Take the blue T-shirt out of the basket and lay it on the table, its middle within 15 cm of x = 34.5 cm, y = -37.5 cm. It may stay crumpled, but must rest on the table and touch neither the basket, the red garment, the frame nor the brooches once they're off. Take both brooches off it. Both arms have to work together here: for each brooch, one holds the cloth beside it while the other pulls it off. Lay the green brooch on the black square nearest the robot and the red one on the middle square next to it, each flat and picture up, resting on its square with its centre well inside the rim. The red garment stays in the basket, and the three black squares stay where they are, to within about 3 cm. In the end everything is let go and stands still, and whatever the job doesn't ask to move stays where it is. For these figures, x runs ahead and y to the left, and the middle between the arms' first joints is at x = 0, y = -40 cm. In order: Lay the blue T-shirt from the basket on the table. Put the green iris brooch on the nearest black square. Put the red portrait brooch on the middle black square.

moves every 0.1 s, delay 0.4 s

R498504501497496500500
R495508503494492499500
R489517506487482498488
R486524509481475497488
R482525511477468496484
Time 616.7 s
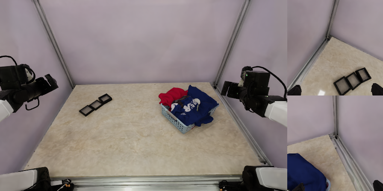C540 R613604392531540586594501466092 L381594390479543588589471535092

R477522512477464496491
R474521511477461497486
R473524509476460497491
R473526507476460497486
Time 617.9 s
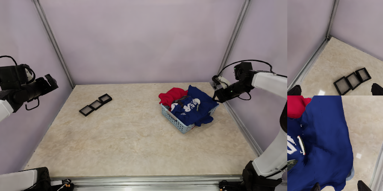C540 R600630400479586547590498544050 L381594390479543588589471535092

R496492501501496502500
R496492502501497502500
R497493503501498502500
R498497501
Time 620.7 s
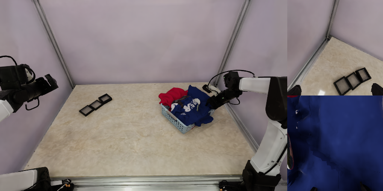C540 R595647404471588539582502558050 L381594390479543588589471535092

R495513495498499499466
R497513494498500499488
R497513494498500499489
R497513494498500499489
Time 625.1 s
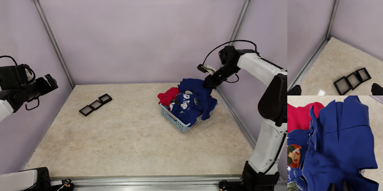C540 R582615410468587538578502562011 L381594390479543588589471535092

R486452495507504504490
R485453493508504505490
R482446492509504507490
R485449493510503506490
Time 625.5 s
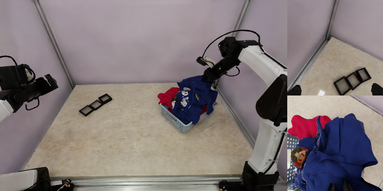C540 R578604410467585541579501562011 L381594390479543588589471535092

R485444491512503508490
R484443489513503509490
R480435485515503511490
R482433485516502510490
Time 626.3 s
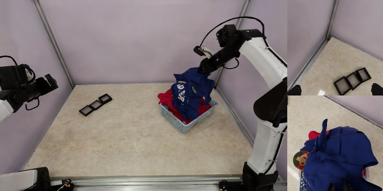C540 R568591408462580547580503560011 L381594390479543588589471535092

R487439491518501511490
R483440490518500511490
R475437487519499512490
R468433483520497513490
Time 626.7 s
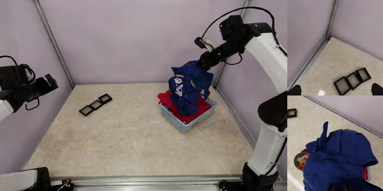C540 R563579405458573554580502560011 L381594390479543588589471535092

R463436479519495513490
R463443479518494512490
R460451480516493511490
R470459485513495510490
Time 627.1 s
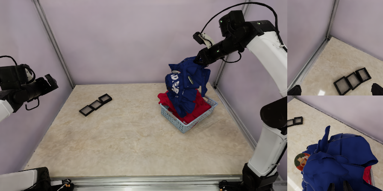C540 R557574403453568557579503561011 L381594390479543588589471535092

R470464486512495509490
R469466486511495509490
R462466484511494509490
R468466486511495509490
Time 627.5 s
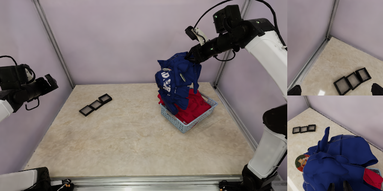C540 R544567397444560557572502569011 L381594390479543588589471535092

R468469488511495509490
R468474492510496509490
R462478492510494510490
R468477493509495509490
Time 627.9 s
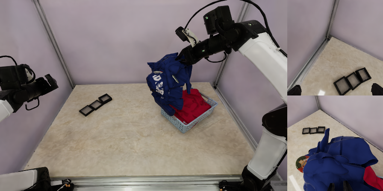C540 R532566392438558552566503575011 L381594390479543588589471535092

R467481496509495510490
R465484498509495510490 L501500499
R459488496509493511490 L502500499
R464485497508494511490 L502500499
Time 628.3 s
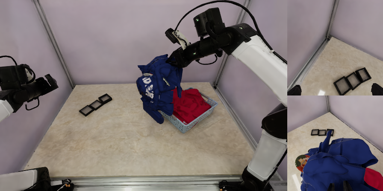C540 R522566387432556548558502581011 L381594390479543588589471535092

R463484497508494512490 L510503495499501500495
R462482497508493513490 L518505492498502500495
R456484494508491513490 L525507488497503500500
R461482494507492512490 L519505487497501500500
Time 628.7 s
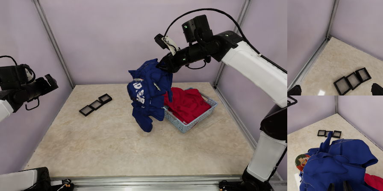C540 R511570384428554543552502586011 L381594390479543588589471535092

R462486493506492511490 L522506484496501500492
R464488493506493511490 L527510481495500500492
R461490491506492511490 L536513477494502499494
R466488492506493510490 L528512480495500499500
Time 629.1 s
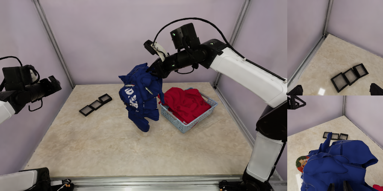C540 R501575383423552538545501589011 L387595389483545588590472532088

R467491492505494509490 L524512479495499500492
R468495493505495508490 L524514479494498500492
R466500491504495506490 L532516476493500500495
R470498492504496506490 L524513480494499500500
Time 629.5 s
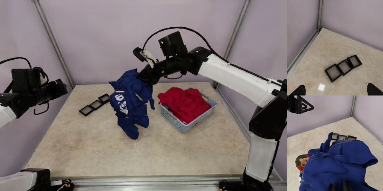C540 R490580380420551532538502592011 L398596384488548587592473528080

R471501494504496505490 L521513480494497500492
R473500496504497505490 L521513479494496501492
R471501496505497505490 L529513477494498501494
R475496497505497505490 L523510482495498501500
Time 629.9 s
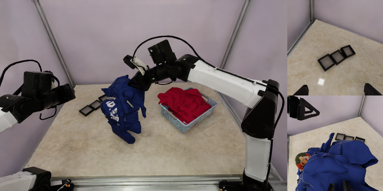C540 R481587376418551526532502595011 L410599379492552585594475525073

R481499502505498505490 L520509483495497501491
R489499508505498505490 L521507484496496501492
R493500512506498506490 L529505481496498500495
R494498511505498506490 L523502485498498500500
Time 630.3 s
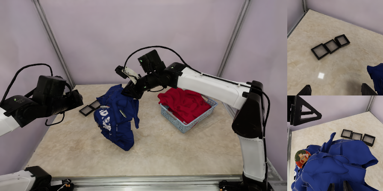C540 R474597373419555521527504596011 L421603373495557582595476522065

R500508515504498505490 L521502486498496500492
R505514519503498503490 L522503485497496501492
R510521522502498502490 L531504483497498501494
R508513519503498503490 L523503486497498501500
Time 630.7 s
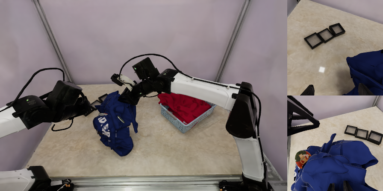C540 R470604372420557518525504597011 L431608367498562578596478520057

R508512519503497504490 L521504489498497501493
R508511519503496505490 L522505491498497500494
R510512521503496505490 L532507491498499501500
R508507519503497505490 L525506493
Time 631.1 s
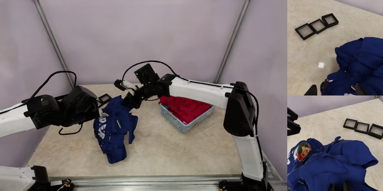C540 R473614376422560516524505597011 L442610362500566575596479518050

R510507520503497505490 L525506496499498501494
R510505520504496506490 L526506498499498500494
R513507521504495506490 L534509499498499500500
R510504519503496505490 L527508499
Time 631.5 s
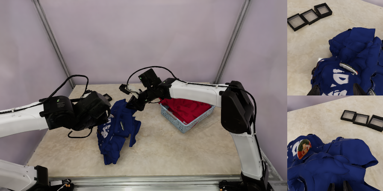C540 R477624380423562513523507597011 L452614358501569572597480517044

R510504519503496505490 L529508499499500500495
R508501517503496506490 L530507499499501499495
R508499515504496506490 L534506499498501498500
R508499514503496506490 L532507498498501498500
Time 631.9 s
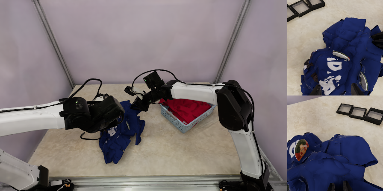C540 R482630386423563512521508597011 L461619357502572569597482517039

R505496512504497505490 L524504498
R502493510504497505490 L519502498499501498500
R500491507504497505490 L517501498
R499489506503497505490 L516501499499501498500
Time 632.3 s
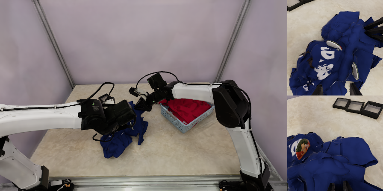C540 R486636390423563510520509598011 L470623357502574567597484516034

R499489506503498505490 L515501498
R500490506503498505490 L514501498
R500489506503498505490 L514500498499501499500
R500489506503498505490 L514500498
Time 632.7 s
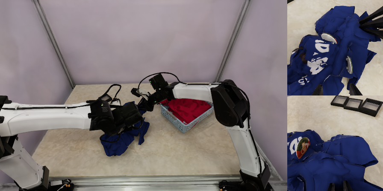C540 R488638392423563509519509598011 L475625357502575566597483515034

R500489506503499505490 L511499499
R499489505503499504490 L508499498
R499489505503499504490 L506498498
R499488505503499504490 L505497499
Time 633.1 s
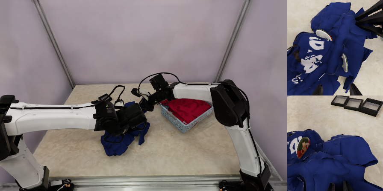C540 R488638392422562509518509598011 L478626356503575566598483514034

R499488505503499504490 L505497499
R499489505503499504490 L504497499
R499490504502499504490 L504497499
R499492502502499503490 L503498499
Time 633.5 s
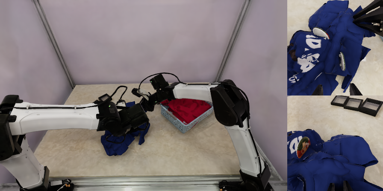C540 R488638392422562509518509598011 L480627356504576565598483514034

R499493501
R499495500
R499496499 L498501499
R500497499 L497501499
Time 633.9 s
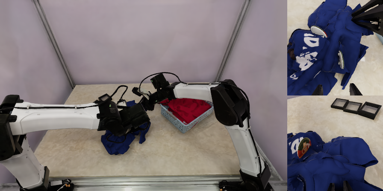C540 R488637394420560509517508598011 L481626356505575565597482514034

R500497499 L498501499
R500497499
R500497499
R500497499
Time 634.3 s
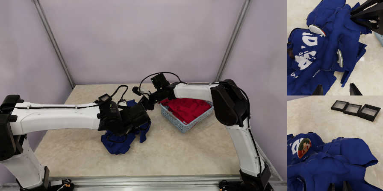C540 R488637394420559509516508598011 L482626356505575565597482514034

R500497499
R500497499
R500497500
R500497499
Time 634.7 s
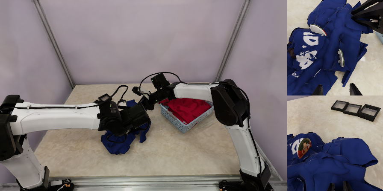C540 R488637394420559509516508598011 L481626356504576565597483514034

R500497499 L503506504500497497500
R500498499 L505513509501494494500
R500497500 L510523516502491490500
R500497500 L512528520503489487500
R500498499 L510530521503488487500
R500498500 L507525522503490490500
R500498499 L505518522503493492500
L503513520503495494500
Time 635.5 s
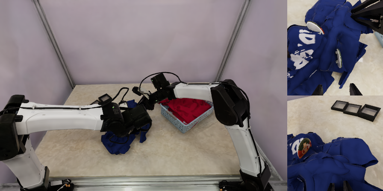C540 R488637394420559509516508598011 L483629357505575566596478518034

L501512517503496495500
L500511514502497497500
L499510511502498498500
L497510511
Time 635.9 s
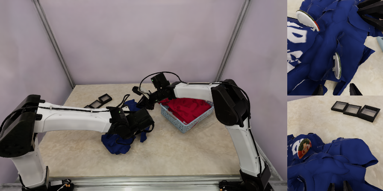C540 R488636394419559509516507598011 L486637362505574567593471525034

L496510511
L496512512
L496511510
L496510508
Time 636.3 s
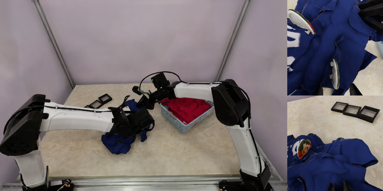C540 R488636394419558509516507598011 L487639364506573568591468526034

L496507506
L495506505
L495506505
L495507504
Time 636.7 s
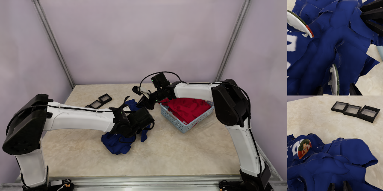C540 R488636394419558509516507598011 L487640366507573568590466527034

L495506504
L497504502
L499502501
hold
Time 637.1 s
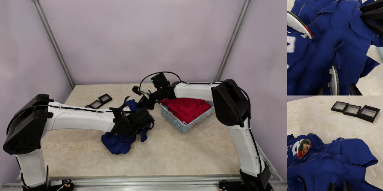C540 R488636394419559509516507598011 L487641367507573569590466527034

hold
L501499500499500500467
L502499500499500500466
L502499500500500500482
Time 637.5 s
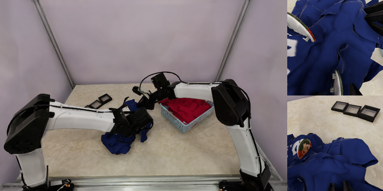C540 R488636394419559509516507598011 L486642368506572569591467527034

L502499500499499499493
hold
L501498500
L501498500
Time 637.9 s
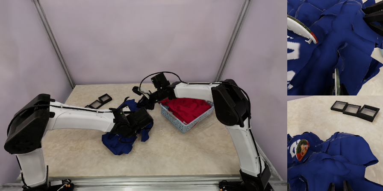C540 R488636394420559509517507598011 L487642368506572569591467526007

L501498500
L501498500
L500498500
hold
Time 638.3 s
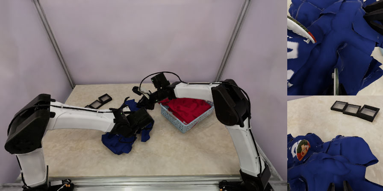C540 R488636394420559509517507598011 L487642368506573569591467526005

hold
L499495495
L498492490
L497484482
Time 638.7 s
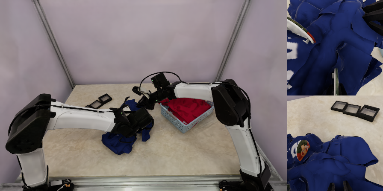C540 R488636394420559509517507598011 L487642368506573568591467527005

L495476475
L488464469
R500500504 L482454467
R502500510503504499490 L480454470
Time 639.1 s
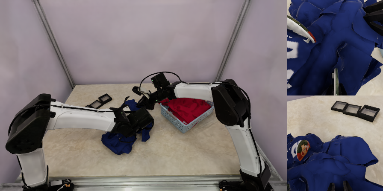C540 R488636394419559509516507598011 L487642367506573568590467528005

R505501514504505498490 L480459474
R504500511503504499490 L486474483
R502500506 L489487491
L493494496
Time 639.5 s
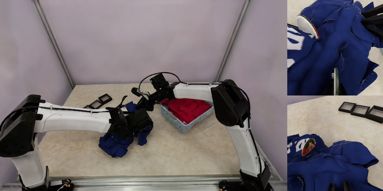C540 R487636390418558504512511599011 L484636361504574567590468529005

R497499498 L496494497
R498500497 L498494497
R498500497 L498493497503501499497
R498500497 L499494498503501499497
